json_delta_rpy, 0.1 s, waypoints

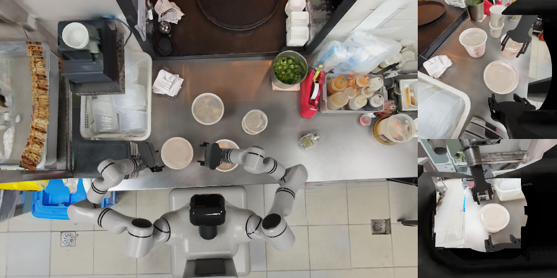R 277 15 111, 11 58 -81, 98 -18 0, 62. L 257 203 113, 13 -38 -92, -94 -34 1, 62. Camera 201 -3 1537, 10 -1 -100, -4 -100 1

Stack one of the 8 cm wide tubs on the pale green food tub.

{"right": {"position": {"x": -2.3, "y": 6.5, "z": -0.7}, "rotation": {"roll": 0.4, "pitch": -0.1, "yaw": 0.2}}, "left": {"position": {"x": -1.1, "y": 2.2, "z": -2.1}, "rotation": {"roll": -0.5, "pitch": -0.5, "yaw": -0.7}}}
